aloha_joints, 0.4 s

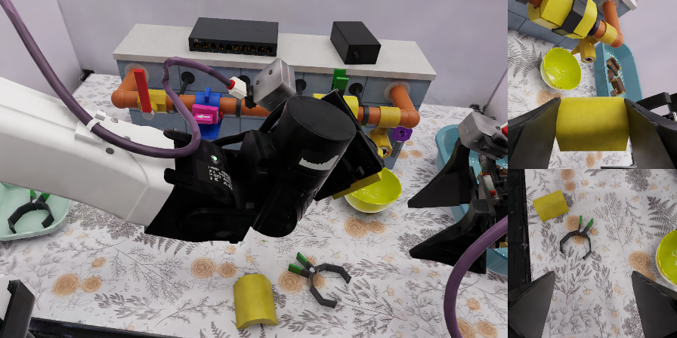R joints -12 71 47 -70 -66 -92, 194 -200 156, 15 90 -41, 98 -18 -4, 86. L joints -72 90 56 16 -49 -62, 240 -90 225, 91 -37 -20, -11 -67 73, 69. Camera -113 2 519, 72 5 -69, 11 -99 4
[-1.264, 1.562, 0.980, 0.275, -0.854, -1.080, 0.75, -0.202, 1.238, 0.817, -1.225, -1.150, -1.608, 0.92]

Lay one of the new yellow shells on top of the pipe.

[-1.199, 1.529, 1.250, -0.311, -1.035, -0.777, 0.31, 0.020, 1.158, 0.654, -1.064, -1.084, -1.554, 0.93]
